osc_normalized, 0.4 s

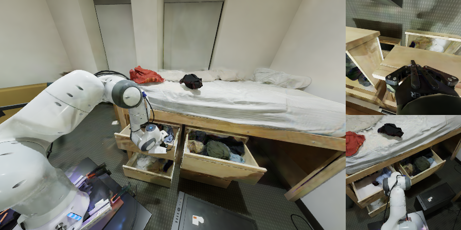R 584 -84 -506, 37 -5 -93, -37 91 -20, 0. Camera 54 -431 201, 78 40 -48, 48 -87 6

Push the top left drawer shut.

[0.547, 0.180, 0.006, -0.020, -0.202, 0.094, 1.00]
